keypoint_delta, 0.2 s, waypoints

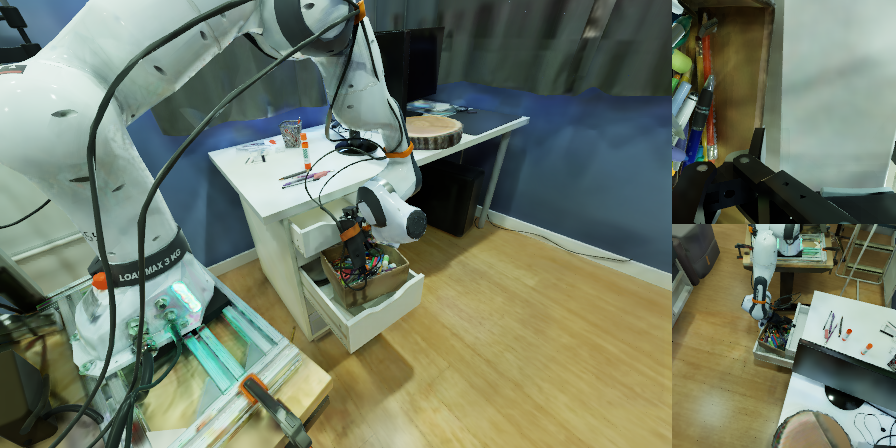R -1 543 750, -46 52 72, -31 -85 42, 88. Camera 431, -4 57 82, 100 7 0

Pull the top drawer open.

R515487472517521463507552489
